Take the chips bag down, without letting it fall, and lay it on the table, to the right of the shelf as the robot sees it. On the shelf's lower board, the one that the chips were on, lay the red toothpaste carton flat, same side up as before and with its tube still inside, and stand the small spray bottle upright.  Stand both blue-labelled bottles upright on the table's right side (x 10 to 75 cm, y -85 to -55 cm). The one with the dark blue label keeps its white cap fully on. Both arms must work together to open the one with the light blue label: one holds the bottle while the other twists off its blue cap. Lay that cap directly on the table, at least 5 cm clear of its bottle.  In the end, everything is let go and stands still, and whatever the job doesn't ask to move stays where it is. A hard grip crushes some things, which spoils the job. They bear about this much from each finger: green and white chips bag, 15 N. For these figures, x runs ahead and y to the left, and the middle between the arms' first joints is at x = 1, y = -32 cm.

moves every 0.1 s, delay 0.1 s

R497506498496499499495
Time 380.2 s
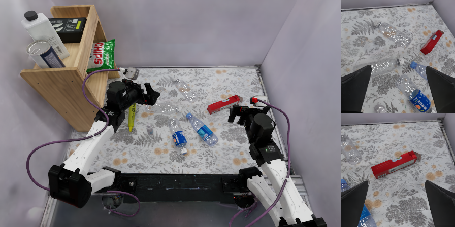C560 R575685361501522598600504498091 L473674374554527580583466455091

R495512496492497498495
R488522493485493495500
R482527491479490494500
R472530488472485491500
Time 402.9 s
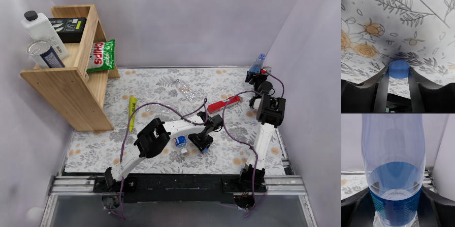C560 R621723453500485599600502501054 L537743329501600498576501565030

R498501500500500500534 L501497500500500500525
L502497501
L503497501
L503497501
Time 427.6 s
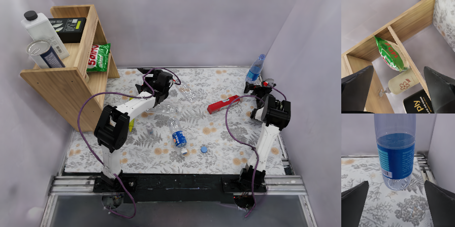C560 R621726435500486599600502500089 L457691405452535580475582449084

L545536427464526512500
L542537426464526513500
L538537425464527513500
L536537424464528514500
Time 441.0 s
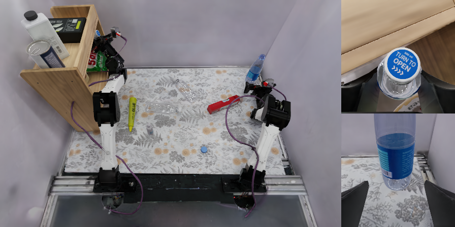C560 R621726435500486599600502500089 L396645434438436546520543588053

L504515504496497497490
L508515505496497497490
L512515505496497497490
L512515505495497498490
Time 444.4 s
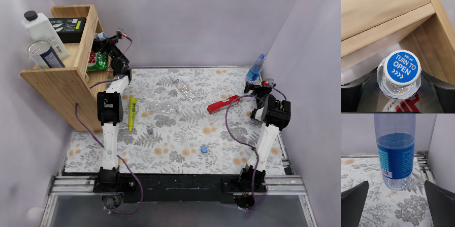C560 R621726435500486599600502500089 L400650436437439547520546586053

L473500498501499495490
L478499497501499495490
L483498497501499496490
L488496496502499497490
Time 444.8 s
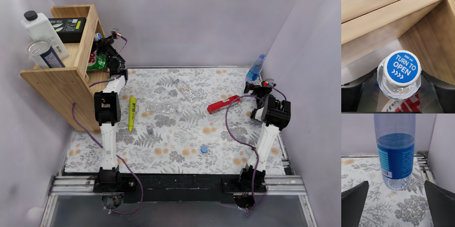C560 R621726435500486599600502500089 L395651436435441548521546586053

L490495495502499497490
L492495495502499497490
L494495495501499497490
L498495495501498497490
L501495495501498498490
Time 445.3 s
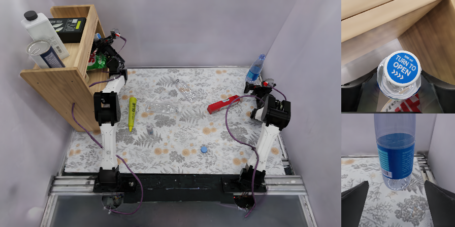C560 R621726435500486599600502500089 L394651436435441548521546586053

L506495495501498498490
L506495495501498498490
L510495495501498498490
L513495495502498498490
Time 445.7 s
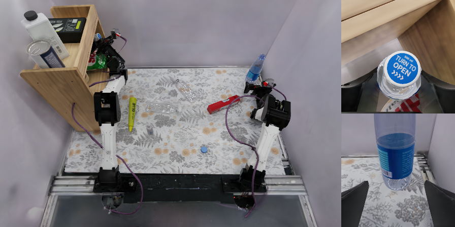C560 R621726435500486599600502500089 L395652436434442548521547586053

L515495496502498497490
L515495496503498497490
L511494496503498498490
L509496498503499499490
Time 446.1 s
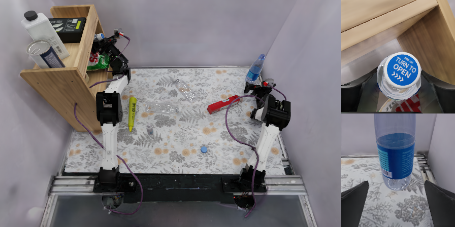C560 R621726435500486599600502500089 L399651436433443548522546586053

L505497499
L503497499
L502497499
L502498500
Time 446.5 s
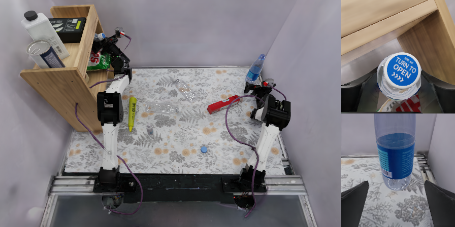C560 R621726435500486599600502500089 L400651436432443547522545586053

L502497500
L502497500
L502498500
L502499499
L502498499
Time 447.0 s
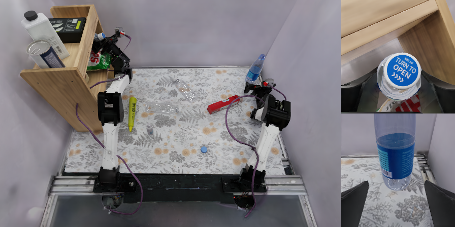C560 R621726435500486599600502500089 L400651436432443546521545587053

L502498499
L501498499
hold
hold
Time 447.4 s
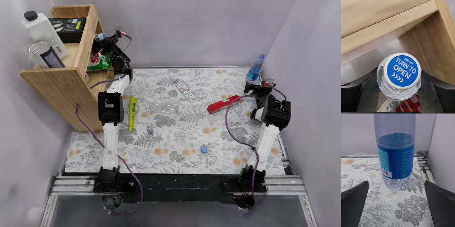C560 R621726435500486599600502500089 L400651435432443545521544587053

hold
L502501503496501500490
L504502506493503500490
L508505508487505499490
L512506509480507499490
L515505508477508497490
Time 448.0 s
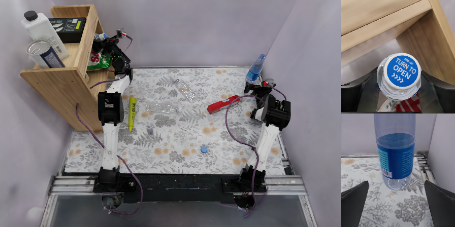C560 R621726435500486599600502500089 L401652437434444550522549584053

L517506507477509495490
L518508506477509495490
L517510505477509494490
L517510504478508495490
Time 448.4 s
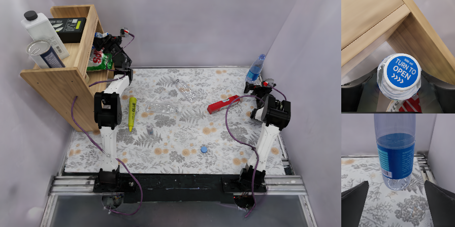C560 R621726435500486599600502500089 L406652438437456564527565571053

L518509502480507495490
L518509501483506495490
L519507499486506495490
L516505498491505495490
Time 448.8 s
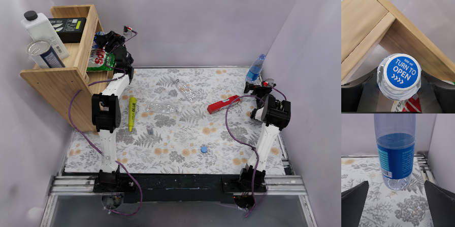C560 R621726435500486599600502500089 L410652439440469574531576557053

L513502496494504495490
L508502496497503495490
L505502496498502495490
L503501495499502495490
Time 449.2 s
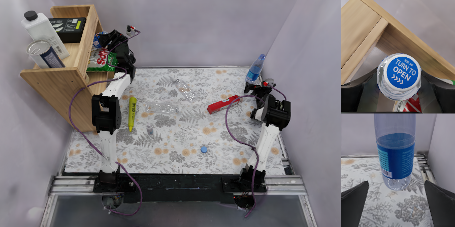C560 R621726435500486599600502500089 L413652440442473577533579552053

L502501495499502495490
L502501495500502495490
L502501495500502495490
L502502496500501496490
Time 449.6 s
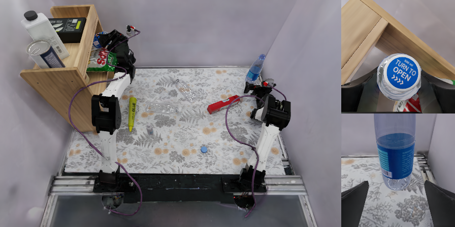C560 R621726435500486599600502500089 L414652440442474577534579551053

L501502497500501497490
L500503499
L499503500
L499504501
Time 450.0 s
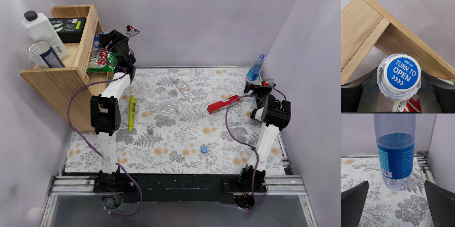C560 R621726435500486599600502500089 L414651439443476578537577551053

L499504501
L499503501
L499503501
L499503501
L499502501
L499502501
L499502501
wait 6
L500501500
L502501500
L503501500
L505500501
L505498500500499503490
L505496500500499505490
L507492500500499509490
L508488499501499512490
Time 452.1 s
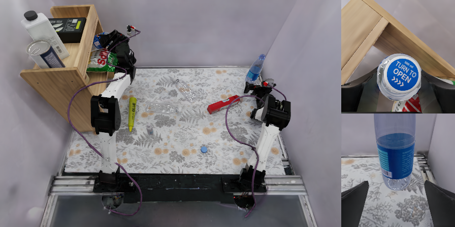C560 R621726435500486599600502500089 L415652439443476579536578550053

L514485499502498515490
L519481498503498518490
L533480498503500516490
L544478498504501513490
